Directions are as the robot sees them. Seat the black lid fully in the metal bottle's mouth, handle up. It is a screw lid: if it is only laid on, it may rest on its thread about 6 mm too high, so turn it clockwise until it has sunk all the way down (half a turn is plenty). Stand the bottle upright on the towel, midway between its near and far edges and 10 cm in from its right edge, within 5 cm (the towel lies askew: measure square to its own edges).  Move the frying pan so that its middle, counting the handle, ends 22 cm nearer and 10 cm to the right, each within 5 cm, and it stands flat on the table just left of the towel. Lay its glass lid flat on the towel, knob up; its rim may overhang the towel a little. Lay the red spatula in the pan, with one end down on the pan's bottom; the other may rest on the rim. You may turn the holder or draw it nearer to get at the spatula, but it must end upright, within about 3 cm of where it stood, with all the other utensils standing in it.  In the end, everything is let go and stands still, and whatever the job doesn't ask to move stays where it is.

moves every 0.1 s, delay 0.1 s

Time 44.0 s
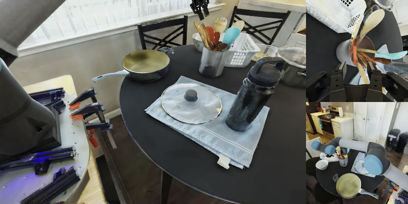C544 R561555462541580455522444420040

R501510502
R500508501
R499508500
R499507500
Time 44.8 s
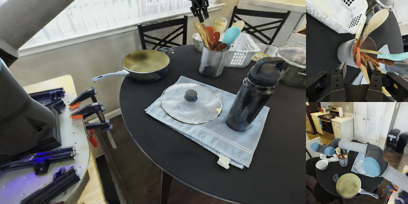C544 R562558463541579455521443420040

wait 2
R506508492500499500500
R512517484500497500500
R518525479
R521529476
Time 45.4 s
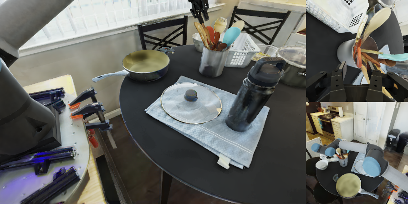C544 R563560461541579455522443421040

R520526478
R517521482
R513514487
R509508491
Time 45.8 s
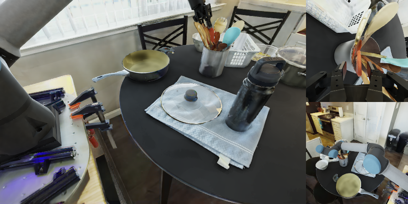C544 R567568456542579455523443421040

R507503494
R505500496
R504498497500500500460
R503497498500500500460
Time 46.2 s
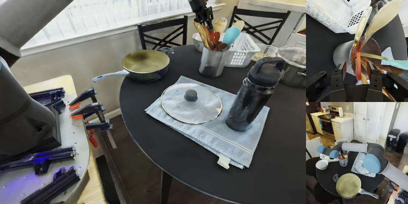C544 R568570455542579455523443421040

R502497498500500500460
R502497499
R501492502500500499470
R499487506500500499484
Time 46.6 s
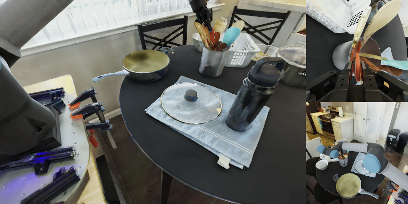C544 R569570455542579455524443421011

R497480512500500499493
R496473517500500500493
R493468521501500500493
R491465524
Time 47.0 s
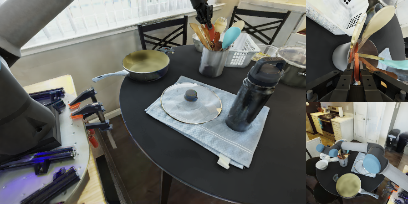C544 R569565456542579455523443421007

R488460526502500498493
R485455527503500497493
R481449527505500495493
R478443527506500494493
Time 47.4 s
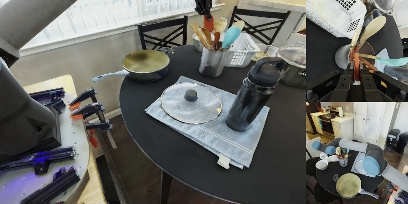C544 R567555462543579456522444420007

R475438526507500493493
R472432526508500493493
R471429524508500493493
R469428522508500493493
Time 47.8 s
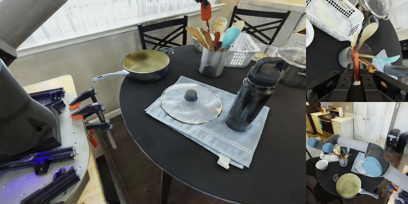C544 R561542468547579460519447418007

R472437518507500494493
R475446515507500495493
R482462510505500497493
R488475507503500498493
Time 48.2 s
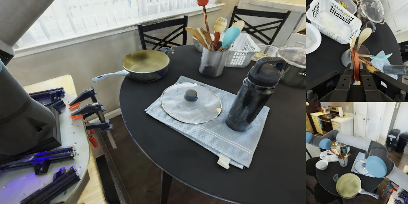C544 R555527472551579465517451415007

R492485505
R495491503
R496494503
R497496502
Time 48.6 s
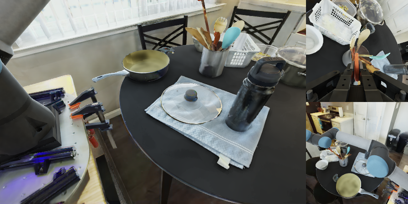C544 R554523473552579466516452414007

R498497502
R498497502
R499498501
hold
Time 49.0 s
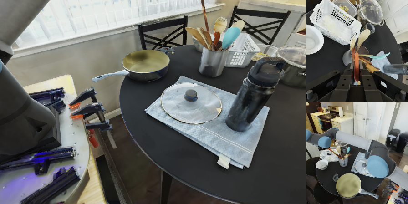C544 R553522474552579466516452414007

hold
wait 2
R496497502507501502493
R492492505514503503493
R484497490521506513493
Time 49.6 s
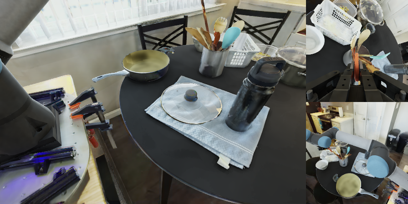C544 R552521474552579468516454413007

R477503474526510522493
R471513452530512532493
R467521436533514539493
R463530427534515543493
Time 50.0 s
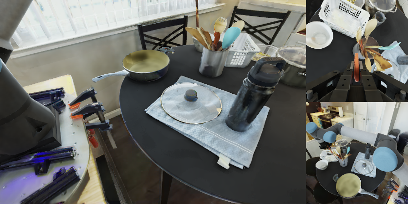C544 R548522469537591482516475405007

R460537424535516545493
R456547426534515543493
R453556429533515540493
R450567435532514537493
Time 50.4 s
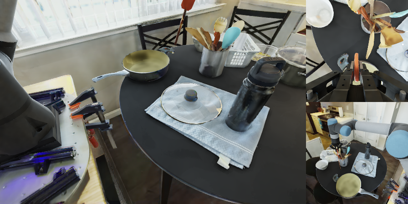C544 R538530451500600507507507400007

R448574441531514534493
R447580446530514533493
R447583449530513532493
R447584450529513531493
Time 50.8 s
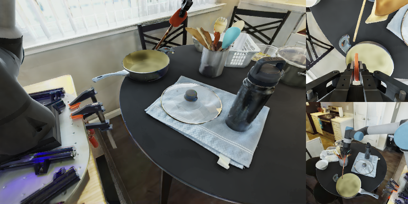C544 R526548437474590534489532406007

R447584451529513531493
R453581457526512528493
R459579463523511525493
R470576473516508518493
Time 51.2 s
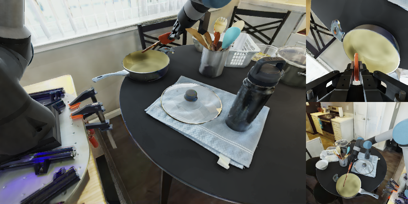C544 R514567426458571557470548418007

R480574482511506512493
R488565489506504507493
R493556494503502504493
R495546496
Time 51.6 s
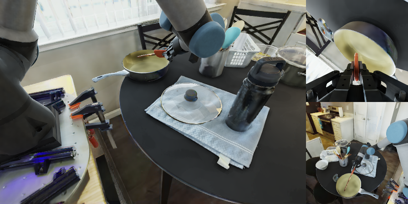C544 R509584421454559566460553425007

R497538497
R497527498
R498518498
R498512499
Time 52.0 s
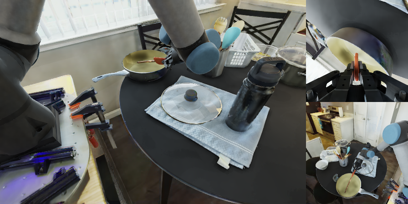C544 R508593420454558567459553426007

R498508499
R498506499
R498504499
R498504499
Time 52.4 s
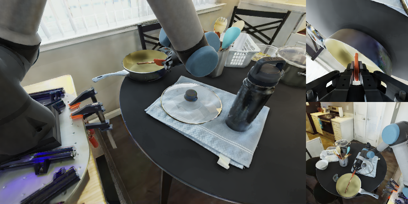C544 R508594420454558567459553426007

R499503499
hold
hold
hold
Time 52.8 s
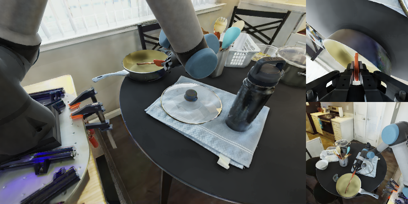C544 R508595420453558567459553426007

hold
hold
R500499500500500499525
R500500500500500499525
R505493492500500499525
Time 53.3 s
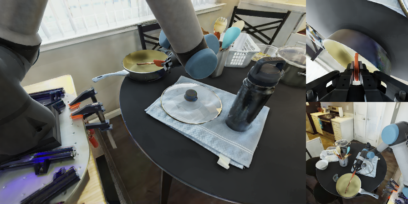C544 R508596420453558567459553426007

R511486485500500500525
R517477477500500500519
R521470471
R523459470
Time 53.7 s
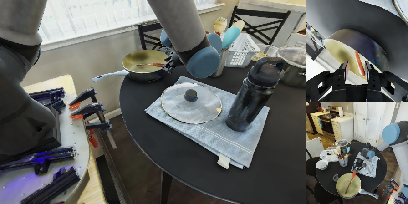C544 R509593417453558567459553426032

R522451471
R519443475
R516438480
R513443485
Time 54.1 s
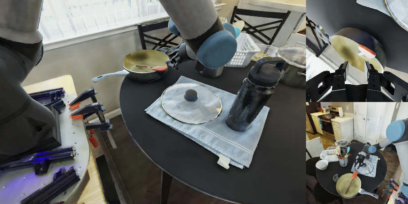C544 R514583410453557567458553426032

R510450489
R507465493
R505477495
R503486497
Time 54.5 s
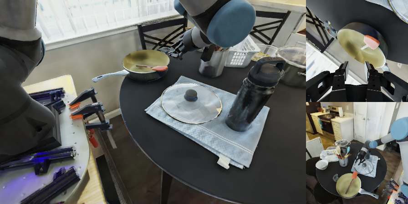C544 R516571407453557567458553426032

R503492499
R502495499
R502496500
R502497500
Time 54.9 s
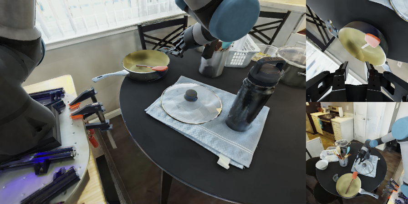C544 R517569407453557567458553426032

R501498500
hold
hold
hold
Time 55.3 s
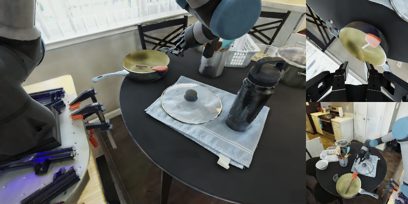C544 R517569407454558567459553426032

hold
hold
hold
hold
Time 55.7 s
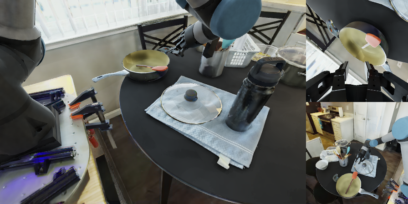C544 R517569407454558567459553426032

hold
hold
hold
hold
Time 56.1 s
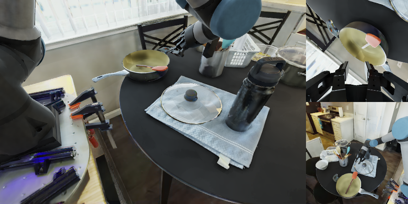C544 R517569407454558567459553426032

hold
hold
hold
hold
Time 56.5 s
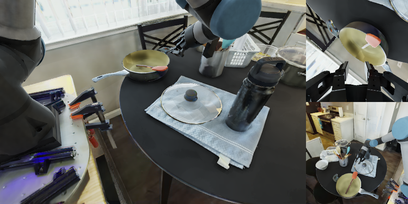C544 R517569407454558567459553426032

done
